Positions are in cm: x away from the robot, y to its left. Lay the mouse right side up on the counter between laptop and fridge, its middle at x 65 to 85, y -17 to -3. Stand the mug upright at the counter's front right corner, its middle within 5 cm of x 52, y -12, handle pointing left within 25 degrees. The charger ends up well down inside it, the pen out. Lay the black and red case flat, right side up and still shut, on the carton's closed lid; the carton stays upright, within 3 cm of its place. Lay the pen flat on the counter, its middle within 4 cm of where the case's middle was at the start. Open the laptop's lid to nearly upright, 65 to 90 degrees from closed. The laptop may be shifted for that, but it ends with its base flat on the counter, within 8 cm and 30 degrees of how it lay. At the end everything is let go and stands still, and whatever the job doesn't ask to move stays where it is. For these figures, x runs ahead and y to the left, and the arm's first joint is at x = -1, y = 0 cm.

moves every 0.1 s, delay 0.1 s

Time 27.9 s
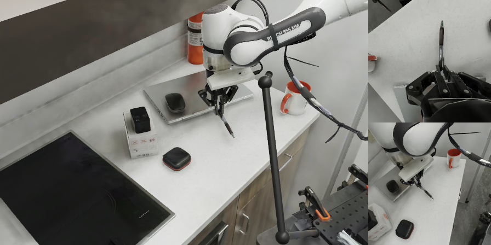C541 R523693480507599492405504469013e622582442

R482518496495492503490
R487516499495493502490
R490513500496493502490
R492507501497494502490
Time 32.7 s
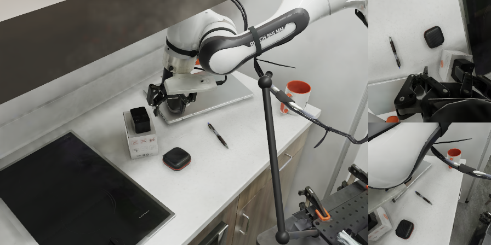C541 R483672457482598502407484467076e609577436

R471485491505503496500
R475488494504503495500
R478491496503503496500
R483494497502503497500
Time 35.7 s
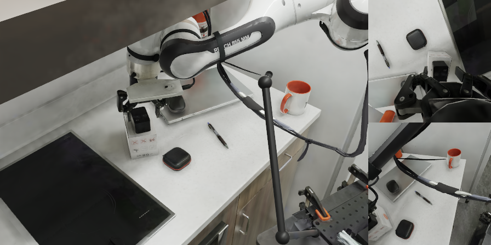C541 R466671449491599507405493470076e590583430

R498515500
R497513500
R496511501
R496510502
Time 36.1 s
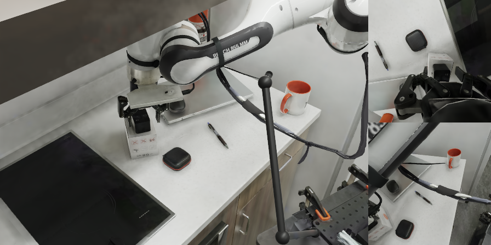C541 R466675448492600506405494470076e589586431

R496510503
R495511503
R496508503
R496506503
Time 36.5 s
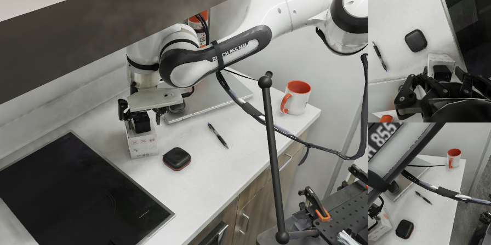C541 R466677448492600506405494469076e589587431

R496503503
R496502503
R496502503
R498502502
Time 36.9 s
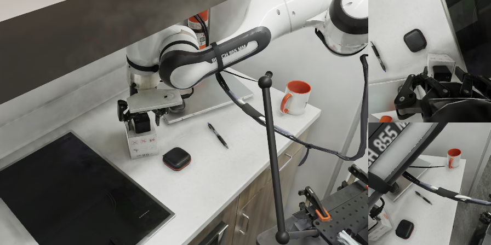C541 R466678448492599506405494470076e588587431

hold
hold
R501498501
R502497501
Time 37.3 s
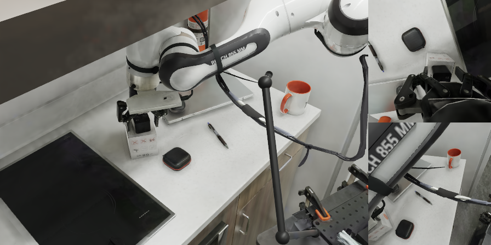C541 R465679449491599506405493469076e588587431

R502498501
R502498500
R502498500
R502498500
R502498500
R502499500
R502500499
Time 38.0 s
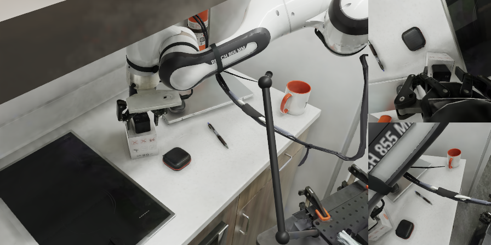C541 R465678449490599507405493470076e588587431

R502501498
R502501498
R502501498
R502501498
hold
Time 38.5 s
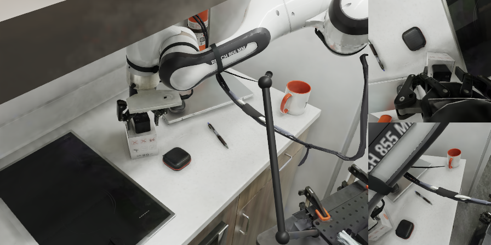C541 R465678449491599507405493469076e588587431

hold
hold
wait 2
R500500500499500500460
R500500500499500500460
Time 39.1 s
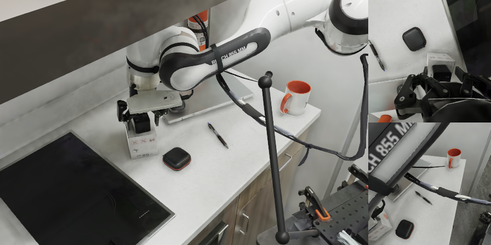C541 R465678449491599507405494469075e588587431

R500500500499500500460
R500500500499500500460
R500499500499500500460
R500499500499500500460
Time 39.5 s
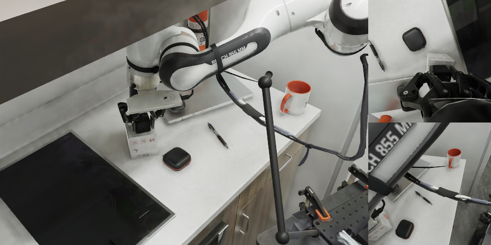C541 R465678449491599507405493469049e588587431

R500500500499500500460
hold
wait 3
R500490500
R500479501500498499490
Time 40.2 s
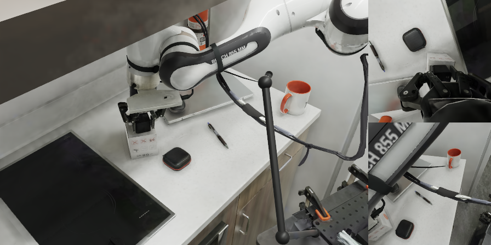C541 R465678449491599506405493470049e588586431

R511474509501494493490
R522471517501490488490
R531476523501489485490
R535484525501489486490
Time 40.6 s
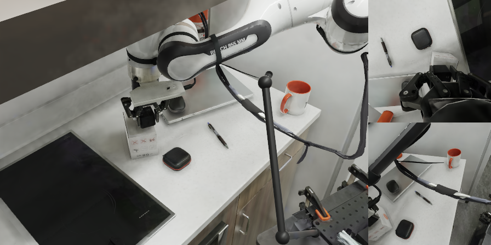C541 R470673452499600505407501464049e588585430

R535491525501489486490
R537497524500489487490
R539499525500490486490
R541499526500490486490
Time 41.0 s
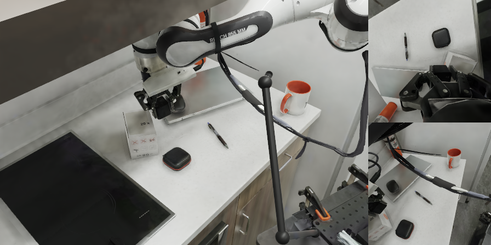C541 R482671458513599506412514454049e589584430

R529498520501493490490
R529497519501493490490
R533497519501492489490
R539496522501491487490
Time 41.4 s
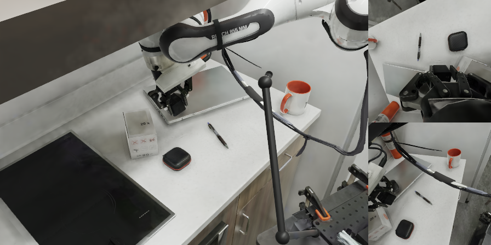C541 R493672464525597505419523447049e591584431

R543496524501490486490
R545496525501490485490
R543496524501490485490
R544495523501490485490
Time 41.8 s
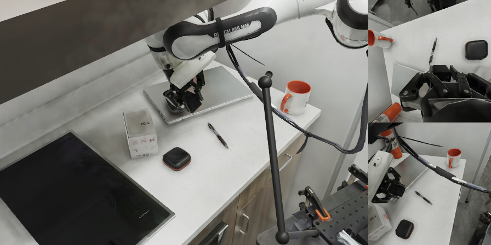C541 R506672468538593504428532439049e592584432

R545494523501489484490
R542494522501489485490
R544493523501489484490
R545492523500489484490
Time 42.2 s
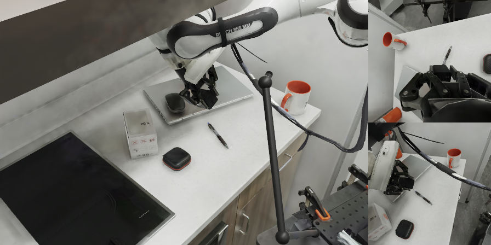C541 R520672472551586503439539431049e594583432

R543492522500489485490
R544491522499489484490
R545489522499489484490
R542489520499490485490
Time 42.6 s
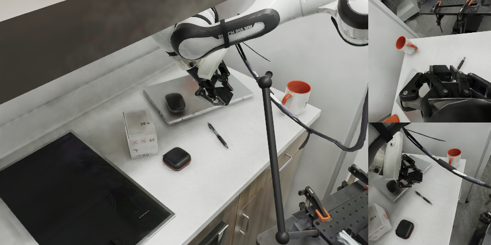C541 R533671476563578502450542424049e595583433

R542488521498490484490
R544486521497489483490
R540486520498490485490
R541486521497490485490
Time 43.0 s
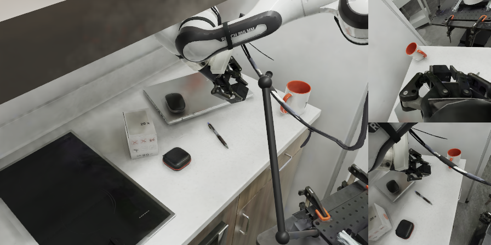C541 R545668479573568501462542417049e596583434

R543484521496490484490
R541484521496491485490
R541483522495491485490
R542482523494491484490
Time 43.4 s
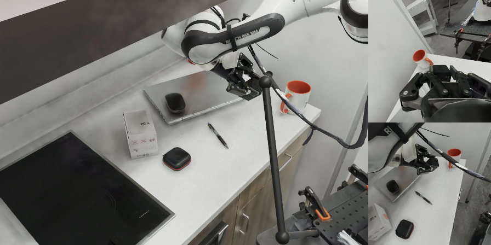C541 R558665483582557500473539412049e598583435

R539483522494491485490
R540483523493491485490
R541482524492492485490
R537482522493492486490
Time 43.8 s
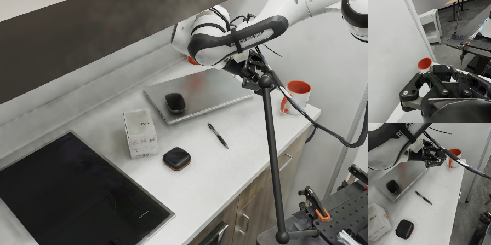C541 R571661487590544498483530406049e600583436

R538482524492493485490
R539482525491493485490
R534483524492493486490
R535486525491493486490
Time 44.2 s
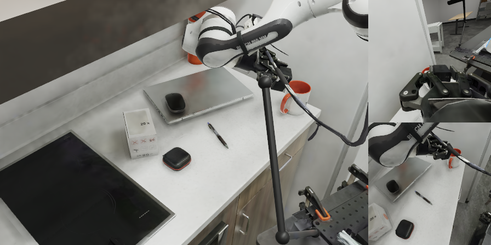C541 R582658491594534496488520403049e602584437

R533488525490494486490
R529489523491494486490
R524495522492495487490
R518499520492495488490
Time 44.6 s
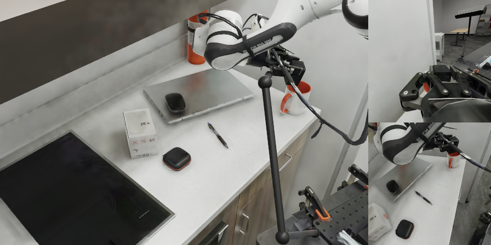C541 R593655497597522494492508401049e604585438

R514503518493495489490
R508503515496496491490
R502506512498496493490
R498506511500496494490
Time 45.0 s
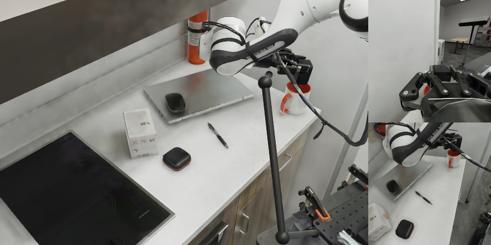C541 R598656499599515493493501400049e604587440

R496507511500496495490
R495507511500496495490
R495508511501496495490
R494508511501496495490
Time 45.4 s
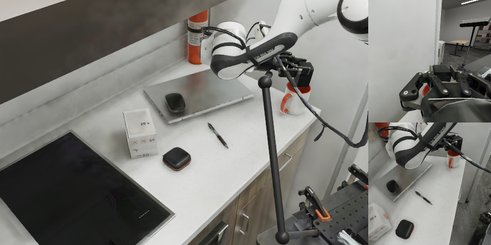C541 R599658499599513494494498400049e604589441

R494506511501497495490
R493503511502497496490
R493500510502497496490
R493499510502497496490
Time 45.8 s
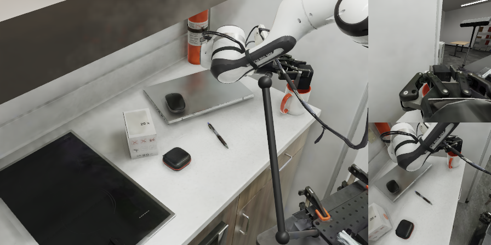C541 R599660499599512493494497400049e603590441

R493498510502496496490
R493498510502496497490
R494500508502497497490
R496501505
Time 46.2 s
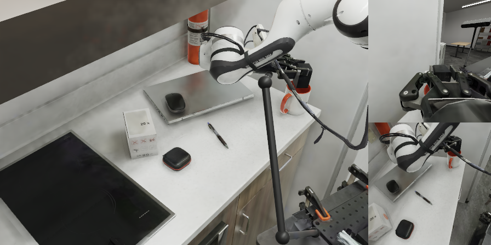C541 R598660501599510496496498400049e602591441

R498501503
hold
hold
R501498501
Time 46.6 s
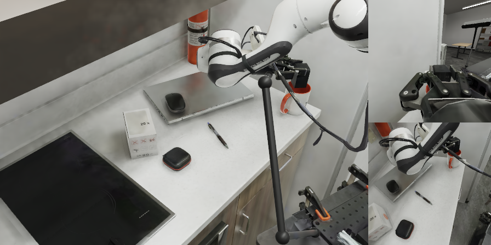C541 R597660502600508497497499400049e601593441

R501498500
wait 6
R503501498
R506502497
R506506497
R505510498
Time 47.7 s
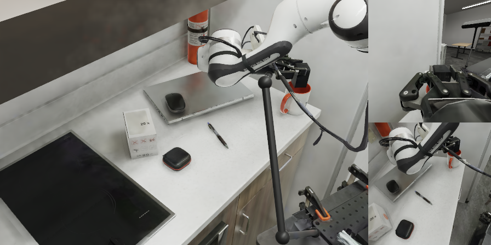C541 R598660502600508496496499400049e601593441

R504517498
R503523499
R502530499
R502534500
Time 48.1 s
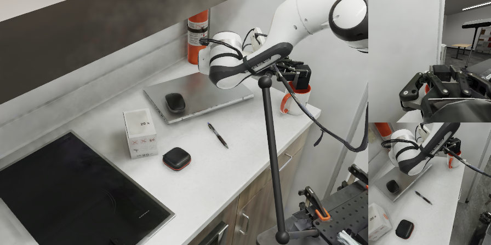C541 R598662501600508497497498400049e601594442

R501533500
R500527500503500501490
R498522501503500501490
R497519502503501502490
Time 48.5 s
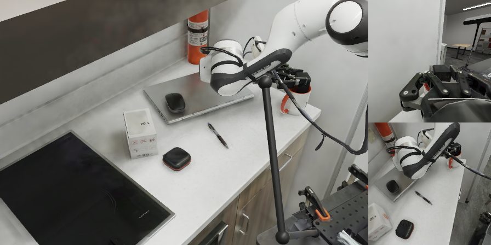C541 R599669501600507497497497400049e601597443

R497518502503501502490
R497518502503501502490
R497519502503501501490
R497520502503501501490
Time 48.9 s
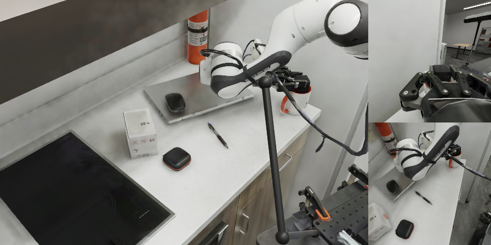C541 R600672501600508497497496400049e601599444

R497518502504501501490
R497515502504500501490
R496512502504500501490
R496510502503500501490
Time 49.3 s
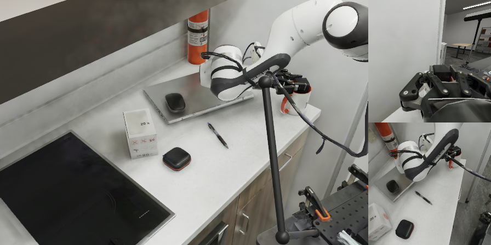C541 R600674501600508497497497400049e601601444

R496509502503500501490
R497509502503500501490
R497508501
R498506501
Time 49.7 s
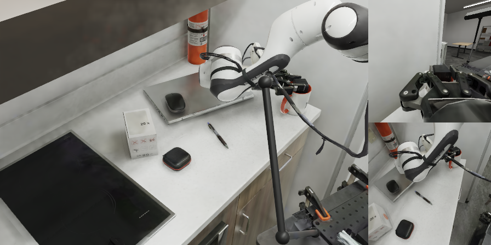C541 R599676501600508497497498400049e600601444

R499503500
hold
hold
hold
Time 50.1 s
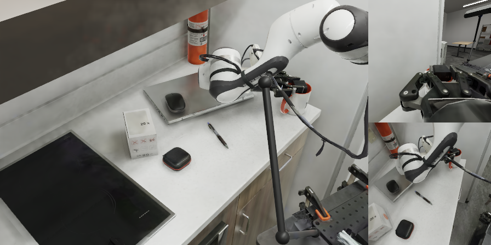C541 R599677501600509497497499400049e600603444

hold
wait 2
R501498500500500500518
R501498500500500500518
R501498500500500500518
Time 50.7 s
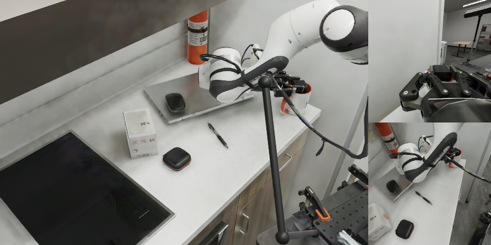C541 R599677501600509497497500400051e600603444

R501497500500500500514
R495486499500500501500
R488475499501500502500
R476475491503501509500
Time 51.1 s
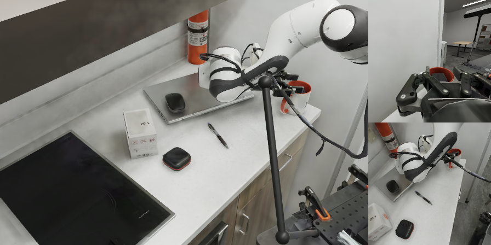C541 R598676502600509497497500400066e600602444

R464480482506502515500
R467489480505503515500
R466498475505504517517
R466506473505505518517
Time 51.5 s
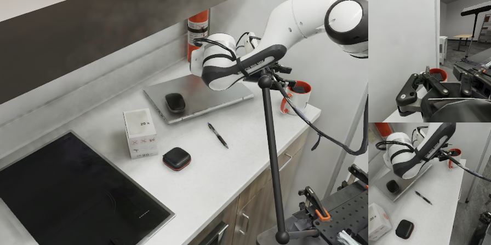C541 R589668499598519498496506400067e599596442

R465511471505505518516
R463512469505506519505
R462511468505506519500
R461510467505506519500
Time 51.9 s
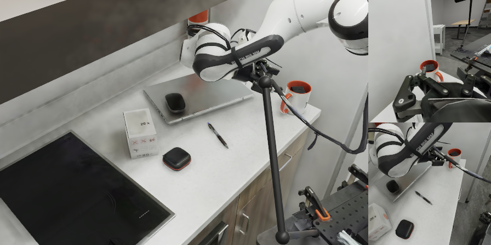C541 R576670492593536496491513401083e598593440

R473508474503505514500
R473508474503505514500
R471510472503506515500
R465511468504507517500
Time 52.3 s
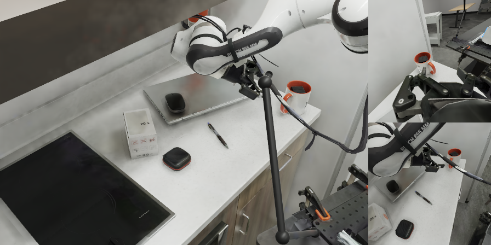C541 R567671487588547496486517402083e598591439

R473508473502506514500
R472506473503506514500
R469507471503506515500
R464509468503507516500
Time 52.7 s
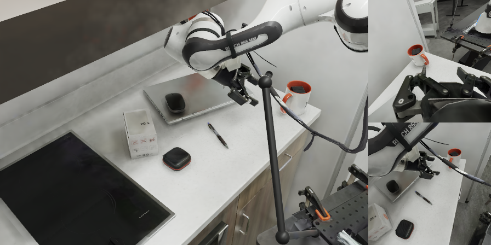C541 R557674481581558495480520404083e598589438

R473506472502506513500
R472506472502506513500
R469506471503507515500
R464508468503508517500
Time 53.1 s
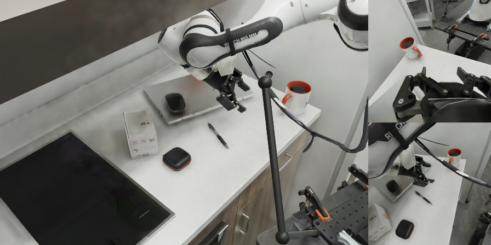C541 R547676475573568495473521406083e598588438

R473505472502507513500
R473504471502507513500
R470505470502508514500
R465506467503509516500
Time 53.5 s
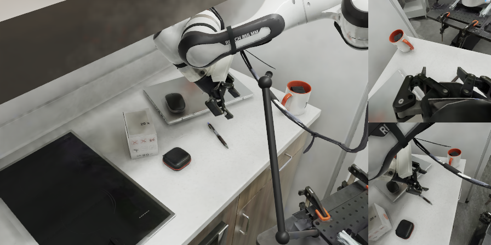C541 R537678468564577495466522408083e599586437

R474503473501507513500
R473503472501507513500
R471503471502508514500
R465504467502509516500
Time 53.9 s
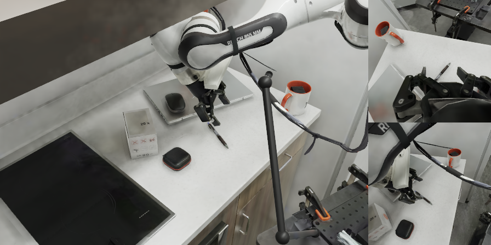C541 R525681462551586496458521412083e600585437

R475502472501508512500
R474502471501508512500
R471502471501509513500
R466503468502509516500
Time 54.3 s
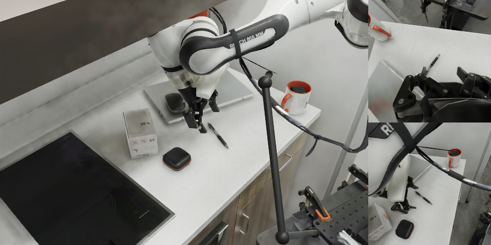C541 R515683455540592497450519415083e600585437

R476501474501508512500
R476501474501508513500
R473502475502508514500
R468503473503509516500
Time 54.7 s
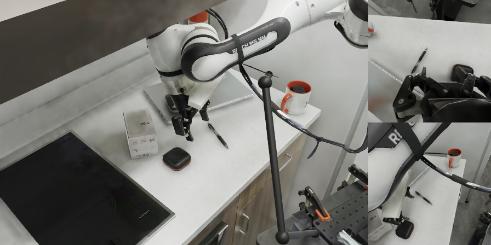C541 R505685448528596497443513419083e600584437

R469505474503509516500
R473505477503508515500
R478504482503508513500
R482502486502507511500
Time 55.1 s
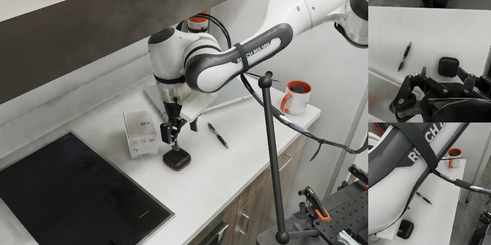C541 R496688441513599498436507424083e601584437

R488499490501506509500
R492501493501505507500
R495503496501504507500
R496505496500504506500
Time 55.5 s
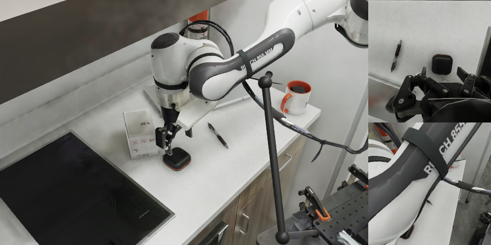C541 R492689439508600499433505426083e601584437

R497506497500504506500
R497507497500504505500
R496508497500504506500
R496507497499504505500
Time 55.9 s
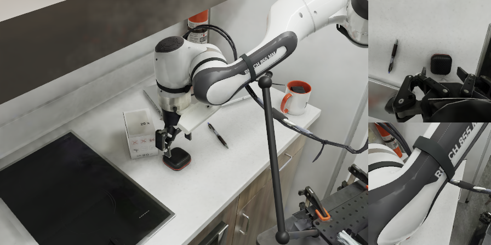C541 R491692438503600501432503427083e602584437

R497505497499504504500
R498502498499503503500
R497500498499503503500
R497500498499503503500
